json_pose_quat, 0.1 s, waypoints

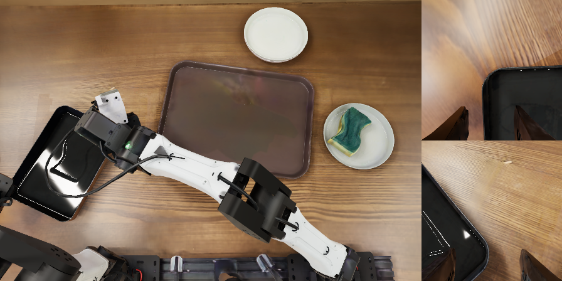R 340 261 91, 57 34 -75, 39 -91 -12, 49. L 173 507 96, 21 20 -96, 89 -45 10, 34. Camera 29 29 904, 31 0 -95, -1 -100 0
{"right": {"position": [0.340, 0.261, 0.091], "rotation": [0.125, -0.919, -0.168, -0.334], "gripper": 0.049}, "left": {"position": [0.173, 0.507, 0.096], "rotation": [0.032, -0.838, -0.526, -0.143], "gripper": 0.034}}

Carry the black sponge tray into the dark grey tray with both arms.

{"right": {"position": [0.340, 0.277, 0.094], "rotation": [0.118, -0.914, -0.168, -0.350]}, "left": {"position": [0.173, 0.507, 0.095], "rotation": [0.033, -0.838, -0.527, -0.141], "gripper": 0.033}}
